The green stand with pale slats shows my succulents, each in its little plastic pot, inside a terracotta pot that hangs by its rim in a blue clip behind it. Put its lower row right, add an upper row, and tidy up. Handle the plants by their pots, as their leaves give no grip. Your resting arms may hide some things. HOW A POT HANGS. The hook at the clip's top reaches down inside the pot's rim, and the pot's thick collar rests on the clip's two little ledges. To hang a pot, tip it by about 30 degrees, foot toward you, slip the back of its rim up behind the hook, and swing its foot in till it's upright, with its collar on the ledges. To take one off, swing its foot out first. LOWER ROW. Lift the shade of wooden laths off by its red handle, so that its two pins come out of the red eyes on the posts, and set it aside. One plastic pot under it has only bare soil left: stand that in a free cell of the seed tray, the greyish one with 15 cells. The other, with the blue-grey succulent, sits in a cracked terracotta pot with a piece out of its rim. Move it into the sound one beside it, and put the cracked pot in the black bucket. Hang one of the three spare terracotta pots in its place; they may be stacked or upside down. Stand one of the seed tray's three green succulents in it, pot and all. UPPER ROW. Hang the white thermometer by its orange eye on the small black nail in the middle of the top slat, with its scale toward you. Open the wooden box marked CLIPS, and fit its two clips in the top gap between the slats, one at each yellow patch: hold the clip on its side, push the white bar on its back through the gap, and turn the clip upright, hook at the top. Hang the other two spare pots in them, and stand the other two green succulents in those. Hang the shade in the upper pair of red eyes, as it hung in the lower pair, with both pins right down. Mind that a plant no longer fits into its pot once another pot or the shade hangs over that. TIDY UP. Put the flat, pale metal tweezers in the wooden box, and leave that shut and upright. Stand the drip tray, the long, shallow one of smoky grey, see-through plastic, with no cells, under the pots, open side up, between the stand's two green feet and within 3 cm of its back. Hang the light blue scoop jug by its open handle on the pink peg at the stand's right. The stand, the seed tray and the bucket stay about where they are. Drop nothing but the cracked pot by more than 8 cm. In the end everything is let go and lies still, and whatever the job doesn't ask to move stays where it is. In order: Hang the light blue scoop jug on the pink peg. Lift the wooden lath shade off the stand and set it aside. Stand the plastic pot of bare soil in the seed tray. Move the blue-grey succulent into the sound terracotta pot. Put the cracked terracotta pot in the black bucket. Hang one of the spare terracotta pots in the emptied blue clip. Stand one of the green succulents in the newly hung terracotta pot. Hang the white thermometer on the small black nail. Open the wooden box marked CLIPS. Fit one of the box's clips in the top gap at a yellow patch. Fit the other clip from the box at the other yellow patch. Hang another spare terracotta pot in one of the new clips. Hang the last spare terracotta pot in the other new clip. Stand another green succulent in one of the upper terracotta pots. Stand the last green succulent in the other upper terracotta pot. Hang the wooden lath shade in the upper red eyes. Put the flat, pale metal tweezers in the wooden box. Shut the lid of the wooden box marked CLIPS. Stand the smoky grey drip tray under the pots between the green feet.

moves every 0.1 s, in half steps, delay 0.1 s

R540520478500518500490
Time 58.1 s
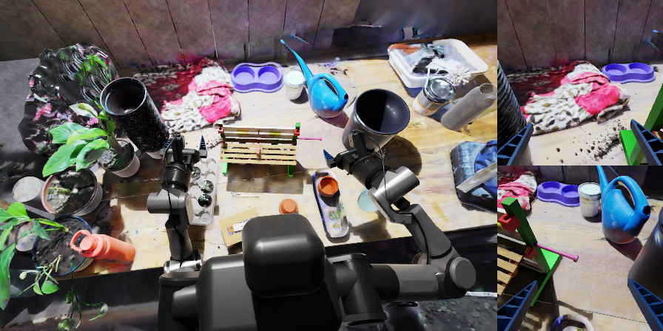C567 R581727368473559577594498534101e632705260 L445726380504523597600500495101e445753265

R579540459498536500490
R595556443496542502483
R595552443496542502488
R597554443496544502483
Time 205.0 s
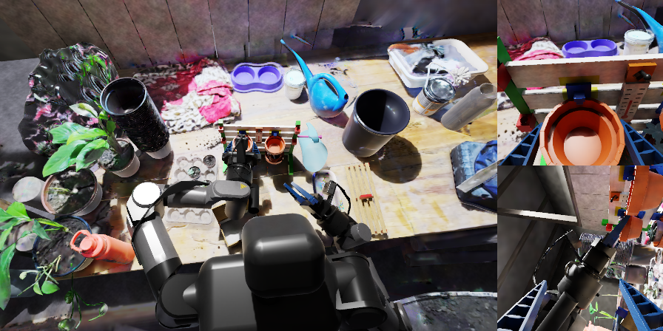C567 R534727332425470559483595528081e602740227 L495738378503537593600501496078e430695307

hold
hold
R488510499518486482500 L498502500500500500515
R476520498539472464500 L498502500500500500515
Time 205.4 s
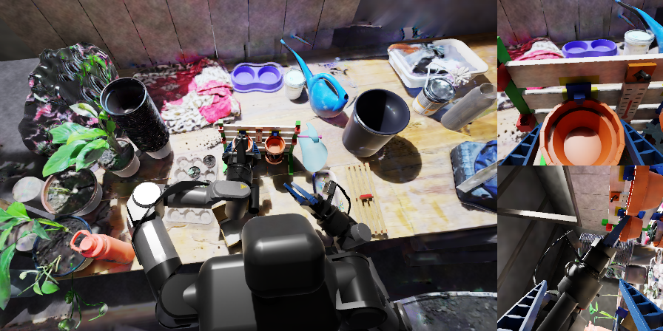C567 R533727332423470557485594529081e603740230 L496738378503537593600501496078e430695307

R472522505546466456500 L497490472500500500513
R468522505546464456500 L497474444
R458520506546462456500e520498615 L494466432498502498500
R450520505546462456500e509494618 L488462433496502498500
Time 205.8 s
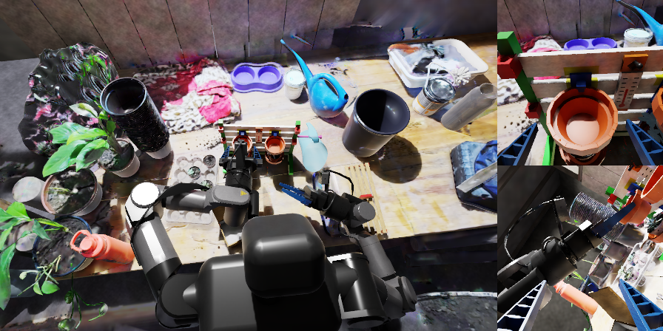C567 R528732331408480533500585552081e610740245 L495737373503538593600501497092e429694306

R433514510542460458500 L449458450486504501500
R417516512540458456500 L419456465476508504500
R399506513531462461500 L396446477476506504500
R389500514523466466500 L400448477476508502500
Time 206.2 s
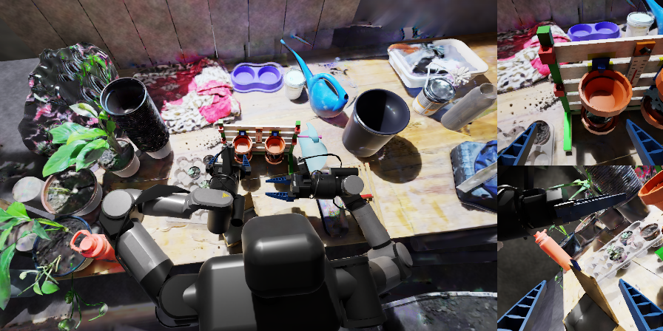C567 R513738333400509500506563578081e609736274 L483730361505551586600502492092e415683297

R383498515517470470500e425474627 L398448477476508502500
R381494515514472473500e406474619 L398448477476506502500
R379492513512472475500 L396446479476504502500
R381492515514472475500 L396448481474504502500
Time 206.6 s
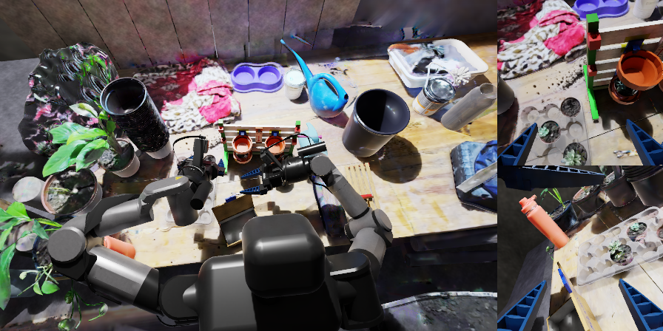C567 R490740336407532482502553585081e595730298 L462722354509568573599503484092e399669274

R385508516520474474500 L396448481474506502500
R389522520526474474500 L400450479476506502500
R416558524540478478500 L398452477476504502500
R440580528553482483500 L400452477474504502500
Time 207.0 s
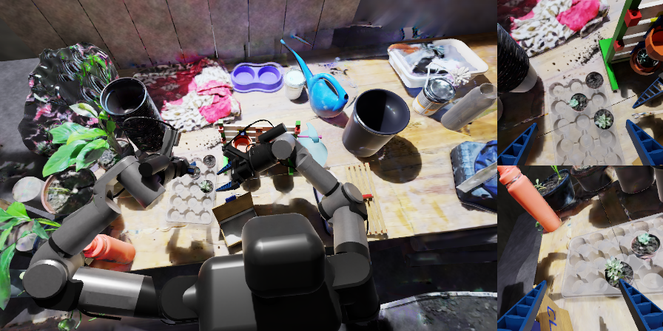C567 R471743339417549473496543590081e574720313 L444715350511580558598502479092e395663260

R474604526557488489491 L441468489486502499500
R492606523558490495491e501548472 L484484501
R503570508532494497494e506540475
R499524494
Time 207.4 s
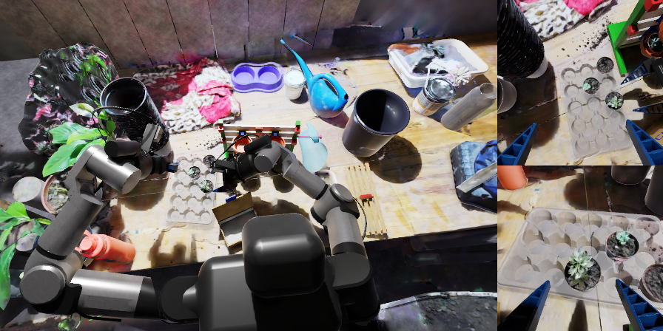C567 R464763346424565490488501599074e568723313 L432709347512587549597500477092e395662258

R498496498
hold
hold
hold
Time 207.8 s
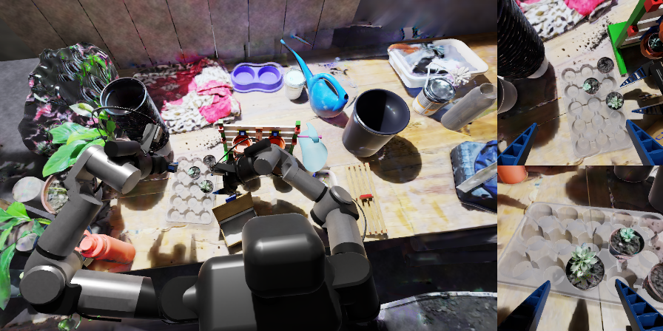C567 R464765345424565490487500599073e567725311 L431709347511587549597500477092e395662258

hold
R482514504
R466530503
R464530497
R474522496
R478518498
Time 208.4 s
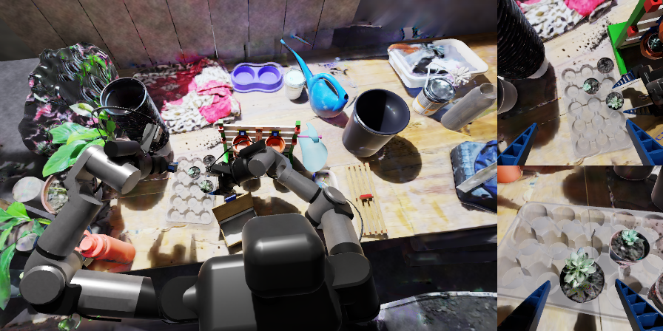C567 R459769346424564490488501599073e563725311 L431709347512586549597500477092e395662258

R478518496
R486510495500500500460
R494502497500500500460e501492506
R498500498502500500460e503490508
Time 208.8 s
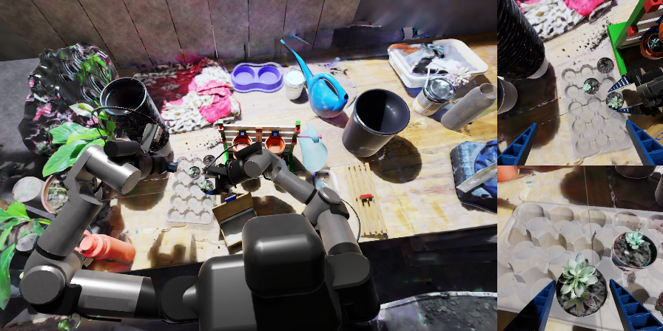C567 R455772345424564491488501599058e560726310 L431709347512586549597500477092e395662258

R502500502502498498460
R502500500500498498460
R500500500500500498460
hold
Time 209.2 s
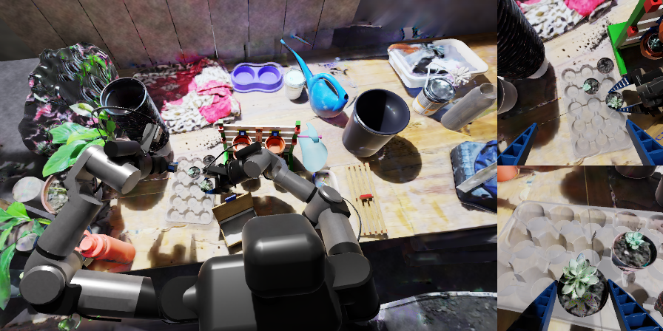C567 R456772346424565491488501599056e560725311 L431709347512586549597500477092e395662258

hold
hold
hold
R500486500
R500472500
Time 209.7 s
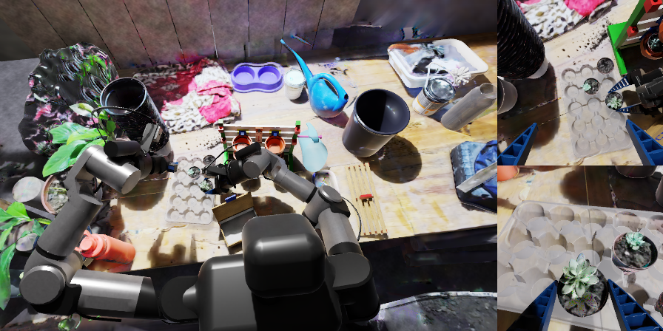C567 R455772345425565491488500599056e560724311 L431709347512586549597500477092e395662258

R500446502
R502430504
R519416512502510498490
R536414517501518492490
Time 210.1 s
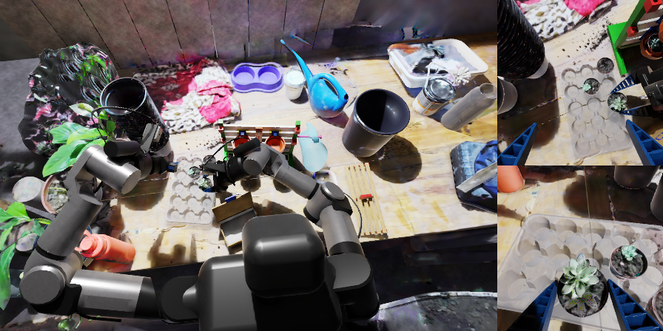C567 R456761345425565491490502599056e562720314 L431709347512586549597500477092e395662258

R556414525503528488490
R567414528503534484490
R575414529502538482490
R575410529503538484490
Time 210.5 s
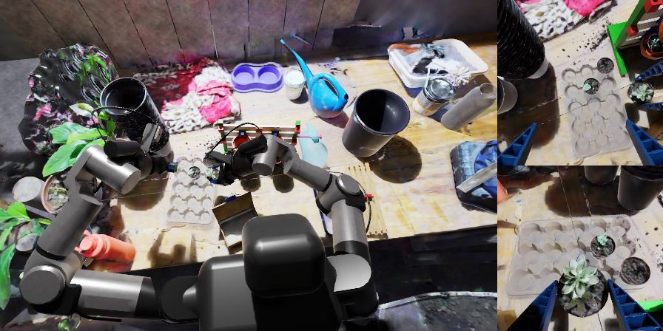C567 R467745349432573506512503599056e571711318 L431709347512586549597500477092e395662258

R577414531505540486490
R581420533505544488490
R587428534505548493490
R594436536508554495490
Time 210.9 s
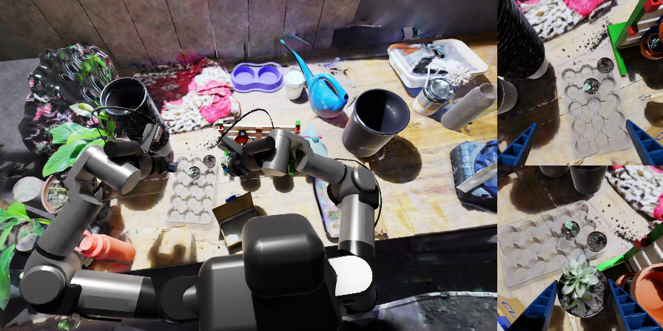C567 R481732354443579523538501592056e578701320 L431709347512586549597500477092e395662258

R600450537510560501490
R602458537514562505490
R606474537515562509490
R606484535517564512490
